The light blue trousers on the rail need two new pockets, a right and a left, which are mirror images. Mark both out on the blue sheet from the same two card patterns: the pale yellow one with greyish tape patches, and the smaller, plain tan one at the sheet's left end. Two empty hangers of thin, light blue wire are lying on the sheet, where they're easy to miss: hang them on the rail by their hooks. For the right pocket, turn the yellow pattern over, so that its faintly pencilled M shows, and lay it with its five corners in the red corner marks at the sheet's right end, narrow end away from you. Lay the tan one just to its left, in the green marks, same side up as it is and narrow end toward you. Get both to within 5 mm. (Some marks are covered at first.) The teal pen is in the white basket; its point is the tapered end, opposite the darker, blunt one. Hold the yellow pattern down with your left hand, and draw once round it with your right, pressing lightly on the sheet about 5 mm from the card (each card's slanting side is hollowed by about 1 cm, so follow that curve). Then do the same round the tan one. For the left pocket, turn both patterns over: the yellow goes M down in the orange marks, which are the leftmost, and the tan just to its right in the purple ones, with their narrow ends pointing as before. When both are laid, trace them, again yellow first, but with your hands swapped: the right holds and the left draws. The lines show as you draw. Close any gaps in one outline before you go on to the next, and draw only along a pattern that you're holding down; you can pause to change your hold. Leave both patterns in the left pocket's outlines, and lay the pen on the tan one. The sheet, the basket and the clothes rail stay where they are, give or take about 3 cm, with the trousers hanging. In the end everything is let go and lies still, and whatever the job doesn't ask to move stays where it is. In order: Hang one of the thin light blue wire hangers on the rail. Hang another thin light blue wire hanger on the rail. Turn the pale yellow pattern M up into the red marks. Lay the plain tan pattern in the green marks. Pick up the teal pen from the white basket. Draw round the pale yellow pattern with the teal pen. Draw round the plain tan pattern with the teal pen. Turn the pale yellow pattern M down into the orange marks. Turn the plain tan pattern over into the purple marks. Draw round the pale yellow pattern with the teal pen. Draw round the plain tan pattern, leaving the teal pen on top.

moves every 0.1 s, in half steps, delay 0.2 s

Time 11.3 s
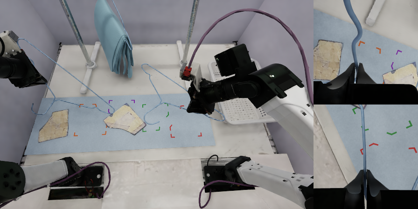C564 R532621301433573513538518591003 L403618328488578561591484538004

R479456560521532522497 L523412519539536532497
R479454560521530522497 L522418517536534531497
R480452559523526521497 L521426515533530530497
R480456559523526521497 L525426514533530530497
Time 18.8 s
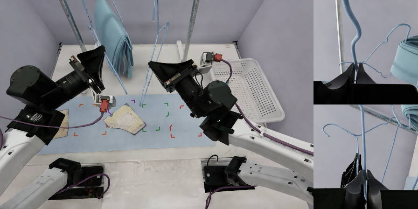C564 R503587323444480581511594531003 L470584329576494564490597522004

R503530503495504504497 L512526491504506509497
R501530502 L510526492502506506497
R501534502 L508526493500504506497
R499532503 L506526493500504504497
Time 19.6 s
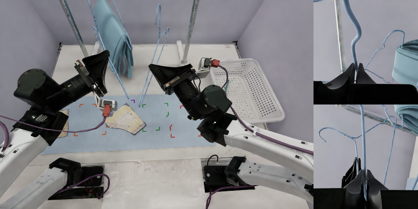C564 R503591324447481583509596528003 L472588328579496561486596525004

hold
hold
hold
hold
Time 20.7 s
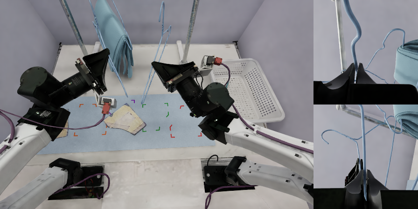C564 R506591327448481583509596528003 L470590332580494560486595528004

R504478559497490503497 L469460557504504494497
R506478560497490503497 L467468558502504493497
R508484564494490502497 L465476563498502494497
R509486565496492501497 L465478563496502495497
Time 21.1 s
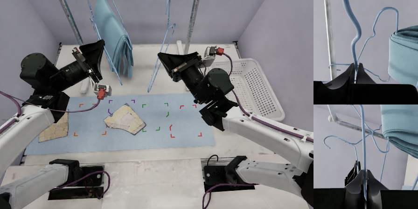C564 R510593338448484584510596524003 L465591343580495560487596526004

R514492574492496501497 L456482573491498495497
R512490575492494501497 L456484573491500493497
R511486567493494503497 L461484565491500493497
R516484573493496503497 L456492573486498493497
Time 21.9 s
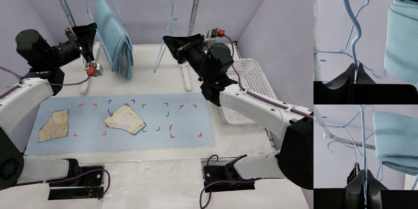C564 R515594357447489584508598518003 L456590361580495560490597522004

R516488569490496502497 L457500566480498493497
R521488575490496502497 L451502573479498491497
R523488579488498503497 L450506574477498490497
R518486568490496502497 L457504566479498491497
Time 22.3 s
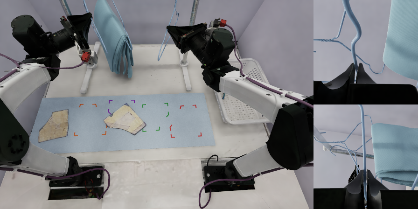C564 R518592369448492585507599513003 L450588373580496560491598518004

R524486570490498502497 L456504563482496492497
R525488568490498502497 L459502555482498492497
R523482568493500503497 L462494551484498493497
R524482566 L462492550484496493497
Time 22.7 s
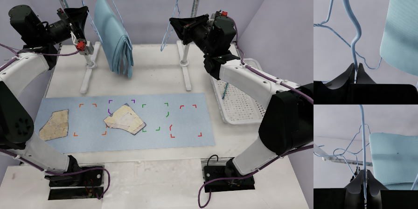C564 R521592378448495585506599509003 L445588381579497561493599514004

R520478546 L471480529485496495497
R515470533496500500497 L482464516488496496497
R510450515 L486450508487496494497
R509432507 L485442506485496495497
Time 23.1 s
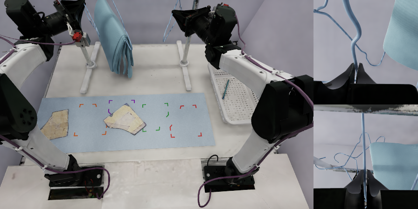C564 R523590388449497586505600507003 L442585388579497561494599512004

R509426505 L485438506485496495497
R509426505497500499497 L486436508485496495497
R509426505495500498497 L487440505485496495497
R509428505 L489446504486496497497
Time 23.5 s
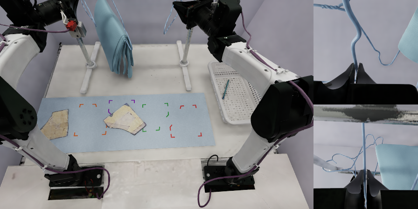C564 R523582389449497586505600506003 L442575388579497561494599512004

R507426497499502498497 L494460491496494500497
R505430491504502499497 L501472480505494502497
R501452480512502497497 L505494468510494504497
R498460467520502496497 L513490452516494507497
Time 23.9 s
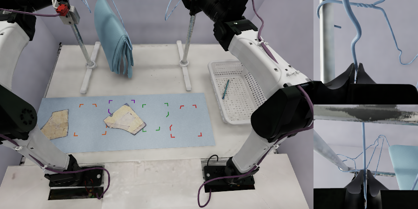C564 R524569389449496586504600508003 L442564387579497561494599514004

R499468453525504497497 L519482445521494509497
R495468438528504495497 L522478446523494508497
R496456435531504496497 L512492461520496507497
R499448438533504498497 L502512478517496504497
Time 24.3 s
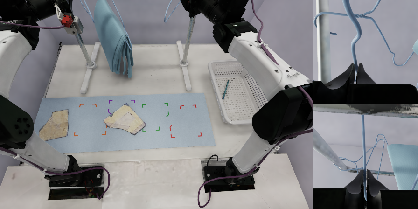C564 R523572387449496586506600508003 L444567382579497561492598516004

R503460454533500498497 L491530495512496504497
R500476461531496496497 L490540502510496503497
R496472467526494496497 L492520501510496503497
R493482471522494496497 L493520503505496502497
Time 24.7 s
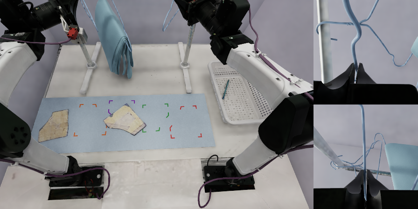C564 R523574382452493588506599512003 L446570378580495560490597522004

R493488472519494494497 L491522504
R492494473519494493497 L491532506498496501497
R492488473517492493497 L491530506496496500497
R496476478517494495497 L490518506
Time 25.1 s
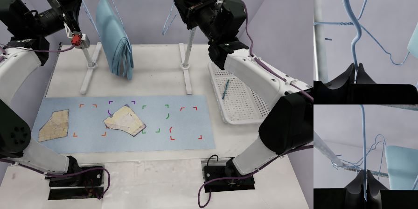C564 R523578382452488587506598517003 L446575377580494560489596525004

R501474480516496496497 L490508506
R502482482512498497497 L490506506
R502488484509498496497 L490508508
R503488486509498496497 L490508508
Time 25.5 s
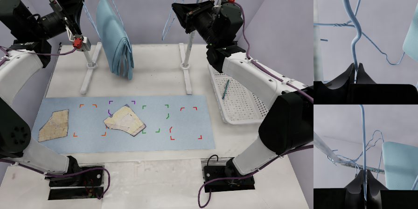C564 R522580380450487586507598519003 L446577377580494560489596524004

R503486486509498496497 L490508508
R503480486512498497497 L492508507
R501478487512498497497 L492508507
R502472488512500497497 L494508507
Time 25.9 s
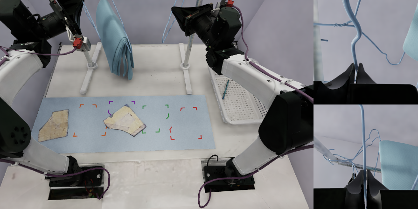C564 R522583380450488586508598518003 L446577377580494560488596525004

R502472488510500498497 L496508506
R502474488509500496497 L497506503
R502474488509498496497 L499504503
R502474488509498496497
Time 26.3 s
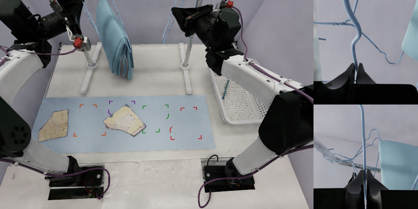C564 R522583380450488586508598518003 L446578378579494561488596524004

R502474488508498499497
R503476490506500500497
R502480495
R502482495
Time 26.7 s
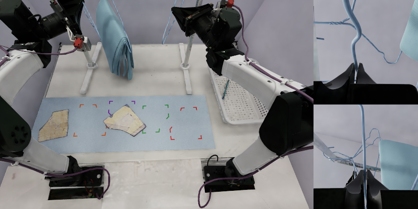C564 R522582379450487585509598520003 L446578378579495561488597523004

R502482495
R502482495
R502482495
R503484497
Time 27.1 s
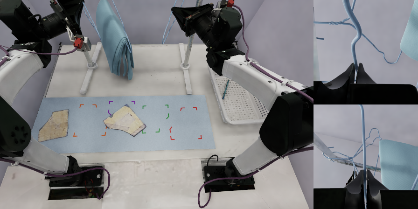C564 R522582379450487585509598520003 L446578378579495561488597523004

R501484497505500502497
R501484497505500502497
R501484497505500502497
R501486497505500502497
R501486497
R501486497
R501486497
R501486497
R501488497
R502488499
R502488499
R504490511
R507492523503500501497
R509492533500500500497
R508492542
R507486545498500501497
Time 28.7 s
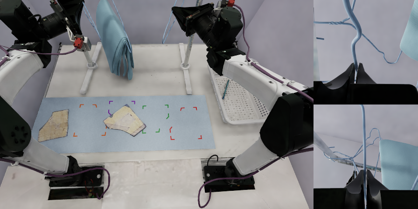C564 R522582379450487585509598520003 L446578378579495561488597523004

R502500542494498500497
R492506535488498498496
R489518532484496498497
R490552540470500495497
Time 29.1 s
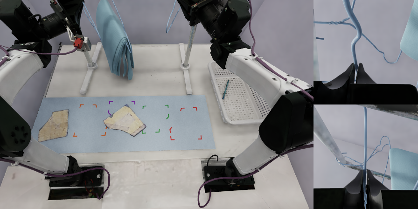C564 R524570381451478584507595529004 L446578378579495561488597523004

R491574547462500491497
R492578550458500491497
R491568549460500492497
R490566540463502493497
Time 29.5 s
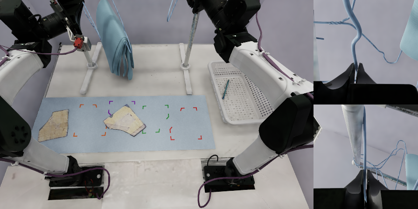C564 R524560380451472582505593535003 L446578378579495561488597523004

R489564532468502495497
R488568518473502496497
R487570505473500496497
R488572496473502496497
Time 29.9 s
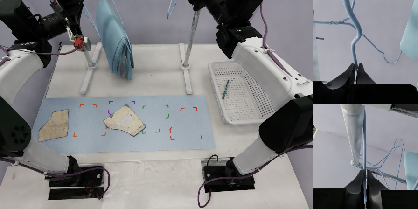C564 R524559381450477584507595531003 L446578378579495561488597523004

R486572491473502496497
R486570491474502495497
R487568501474500495497
R488566503476500494497
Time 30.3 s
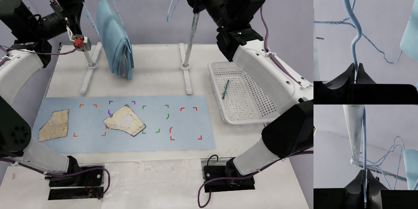C564 R524559378451478584507595529003 L446578378579495561488597523004

R487566501477500496497
R486566497477500496497
R484566493477500496497
R483562496479498495497
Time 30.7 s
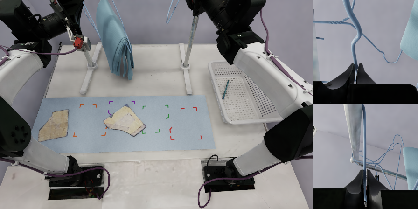C564 R524560376452479585507596528003 L446578378579495561488597523004

R483560500479498495497
R483560505479496495497
R481560506479496495497
R481560506481496495497
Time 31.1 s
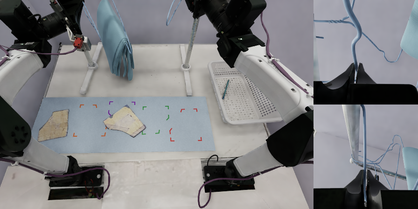C564 R524561374453479586507596527003 L446578378579495561488596523004

R481560506481496495497
R483558507481496495497
R486552508481496495497
R491548510483498494497
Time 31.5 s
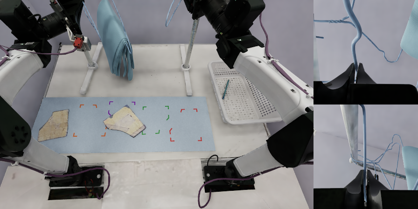C564 R523561374453480586507596527003 L446578378579495561488597523004

R494544511483498496497
R501538514486502497497
R507532517488504498497
R508524516491504499497
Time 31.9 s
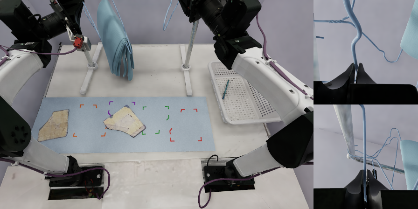C564 R521564373450483585508597524003 L446578378579495561488597523004

R507516512496504500497
R504510511
R501508508
R501506508
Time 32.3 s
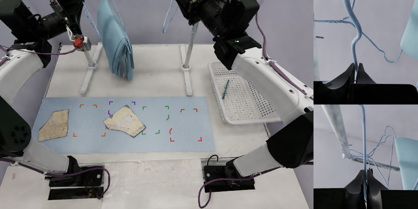C564 R521567373450487585509598520003 L446578378579495561488597523004

R501506508
R501506508
R500506506
R500506506
R500506506
R500504506
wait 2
R501494497
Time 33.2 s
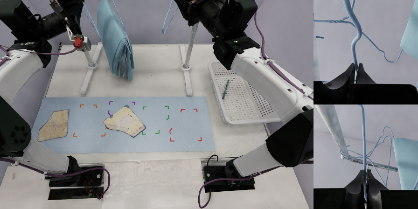C564 R521568374450488586509598519003 L446578378579495561488597523004

R501492497
R501494497
R501496497
R501496497
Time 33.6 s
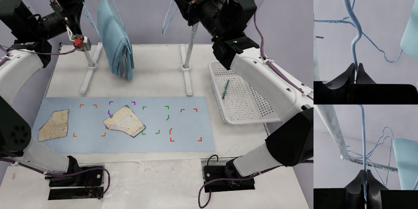C564 R521568374450487586509598520003 L446578378579495561488597523004

R501496497
R501496497
hold
R502500493
R502504488
R500508485
R502500484
R503490480
R502484478507500502497
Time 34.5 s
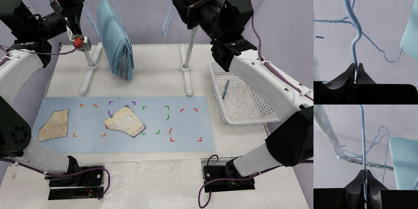C564 R521571374450490586510598518003 L446578378579495561488597523004

R501486476505500502497
R502482478
R503484480
R503488481
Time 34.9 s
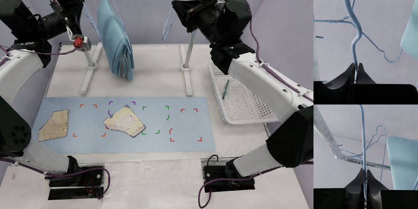C564 R521574374450490586510598517003 L446578378579495561488597523004

R503492481
R504490483
R502494484
R503496486
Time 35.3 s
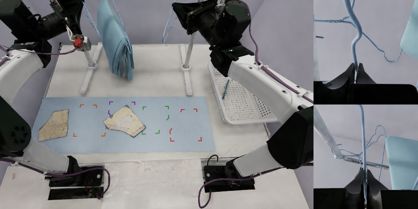C564 R521575373451489586510598518003 L446578378579495561488597523004

R500500485
R501498487
R499500487
R500504489
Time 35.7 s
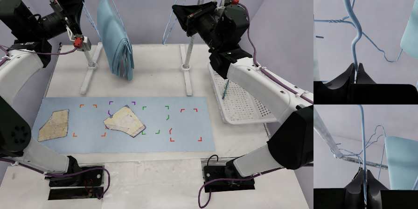C564 R521577373451488586509598519003 L446578378579495561488597523004

R500506489
R499504496
R497502503
R496502506
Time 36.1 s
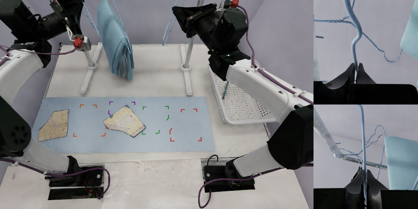C564 R522578373451486586509598520003 L446578378579495561488597523004

R494502511
R491502516
R490502519
R488502524
R489504526
R489504526
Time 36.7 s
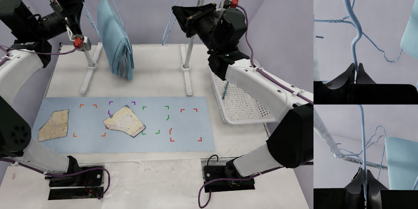C564 R521578373451486586508597521003 L446578378579495561488597523004

R488508529
R488512529495500498497
R488514529492500497497
R490518523492500497497
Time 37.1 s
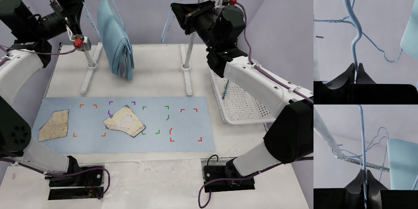C564 R520576375451484585508597523003 L446578378579495561488597523004

R493520520490500497497
R494522517490500497497
R494522517490500497497
R493522516490500497497
